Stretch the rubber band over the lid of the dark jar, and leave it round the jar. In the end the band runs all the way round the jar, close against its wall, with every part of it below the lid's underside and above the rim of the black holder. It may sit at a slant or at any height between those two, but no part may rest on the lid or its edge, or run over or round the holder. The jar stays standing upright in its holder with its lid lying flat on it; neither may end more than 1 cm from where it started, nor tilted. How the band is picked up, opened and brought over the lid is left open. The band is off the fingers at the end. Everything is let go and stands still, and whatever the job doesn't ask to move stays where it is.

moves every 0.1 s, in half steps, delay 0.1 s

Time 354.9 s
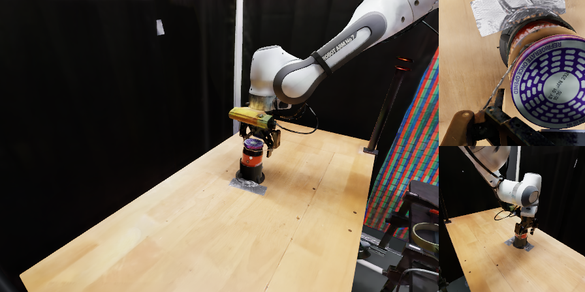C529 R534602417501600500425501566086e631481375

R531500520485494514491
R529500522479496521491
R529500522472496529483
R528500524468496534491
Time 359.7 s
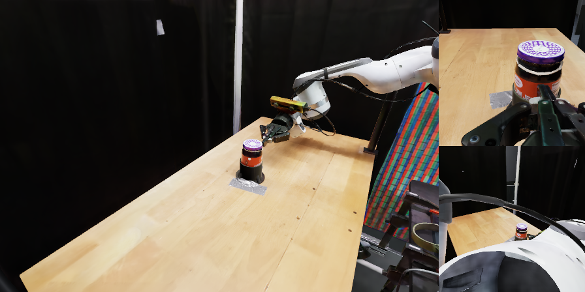C529 R539592421437522426424501565002e665523404

R501476509511500493513
R503464509517500486505
R503456509523500480520
R503452505529500474512
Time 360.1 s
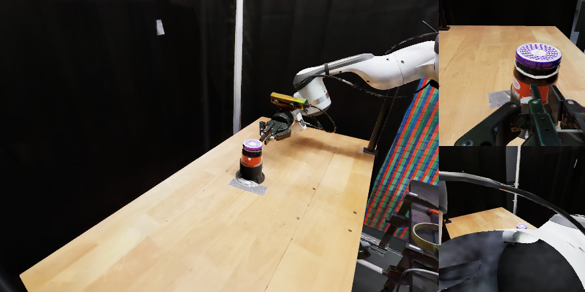C529 R539588422437527427424498565018e665520404

R501458496534500466521
R500500500500500500511
R500500500500500500510
R505500504
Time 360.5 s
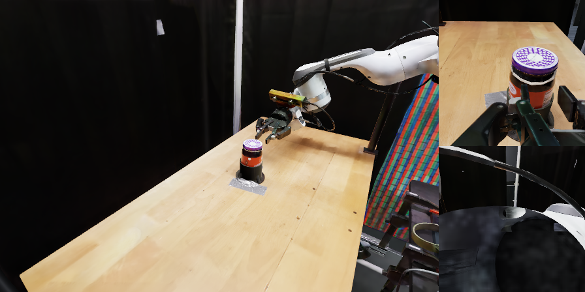C529 R537588421437529428424498565039e665517404

R508508513
R507506511
R505504510
R501498509
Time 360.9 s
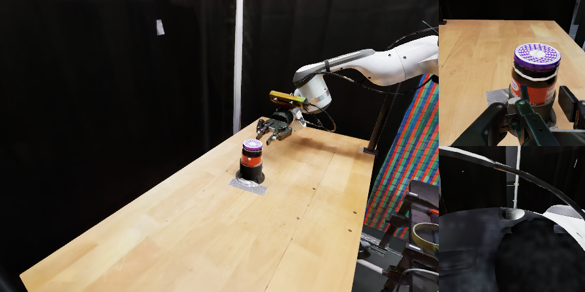C529 R538590421437529428424498565039e665517404

R500496506
R500496506
R500496506
R500496506e515534505
R500496506e531560508
R498496506e545584510
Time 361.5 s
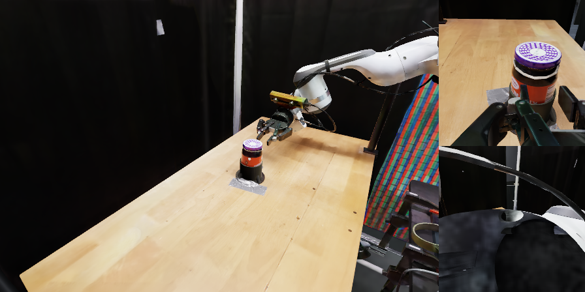C529 R538590421437530428424498565039e666519404

R496498507495502503500e550604507
R492502506493504502500e541604502
R489504503493504502500
R487502500
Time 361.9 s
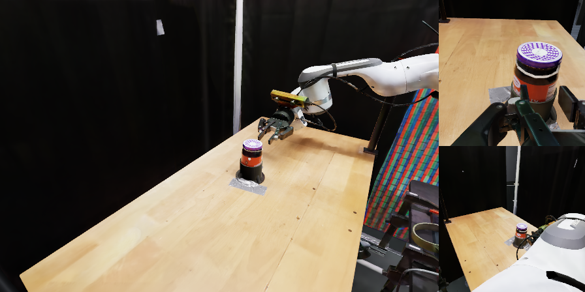C529 R539589422438529427424498565039e672529405

R490498499
R494494498505498497500
R499492502508498496500
R502494501508498496500
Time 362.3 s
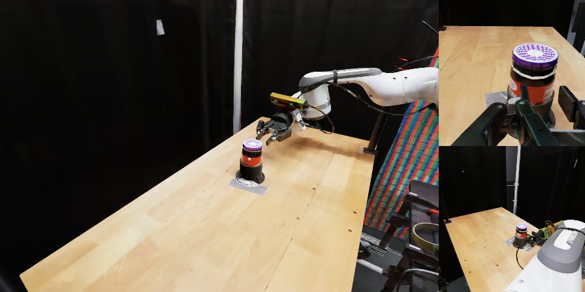C529 R537590422436524427425498566039e674536405

R504500499506498495500
R506506500504498495500
R505506497504498495500
R505508497
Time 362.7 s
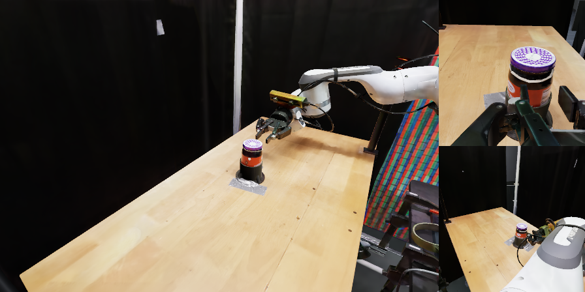C529 R537588423436526428425498566039e673535405

R506508495
R503506497
R503504497
hold
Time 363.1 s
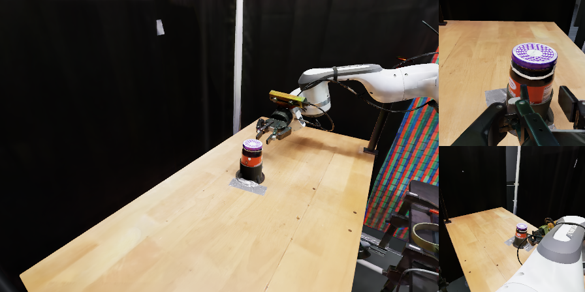C529 R538590423437528428424498565039e673534405

hold
R501496496
R499496497
R501496498
R500496500
R500496500
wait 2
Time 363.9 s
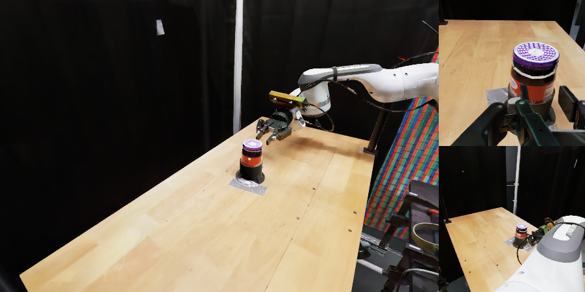C529 R538590422437529427424498565039e673533405

hold
hold
hold
R503500503499500502518
R506500506499500502518
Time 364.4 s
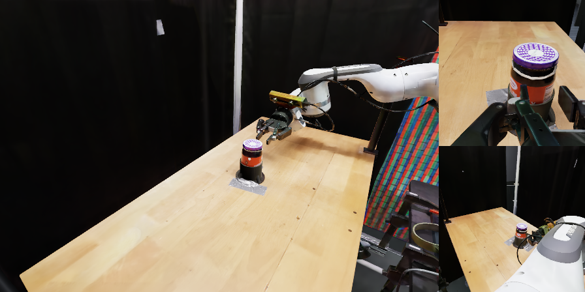C529 R538590422437528427424499565041e673533405

R509502511499500502533
R513502512501500503523e494478500
R512504514501500503515e489472501
R514506515502498501518
